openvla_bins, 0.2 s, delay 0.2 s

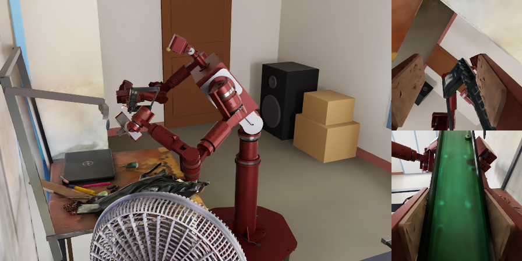R -321 -132 2012, 22 47 -86, -97 8 -21, 37. L -336 -19 1898, -30 -2 96, -63 -75 -21, 40. Base. Head 0 63. Camera 876, 0 -94 -34

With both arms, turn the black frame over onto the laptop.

128 128 128 128 128 128 0 138 111 132 173 146 81 138 128 128 128 128 128
